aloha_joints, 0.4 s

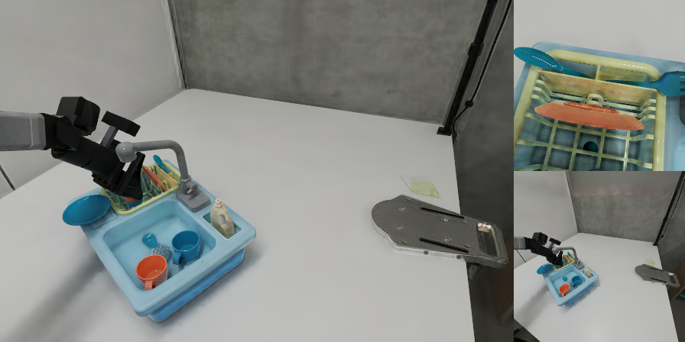R joints 17 149 121 -25 19 24, 584 141 115, 63 -15 -76, -23 -97 0, 56. Camera 192 -371 565, 74 35 -58, 40 -92 -4
[0.301, 2.605, 2.106, -0.443, 0.334, 0.427, 0.75]

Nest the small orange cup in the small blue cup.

[0.306, 2.574, 2.111, -0.481, 0.339, 0.433, 0.75]
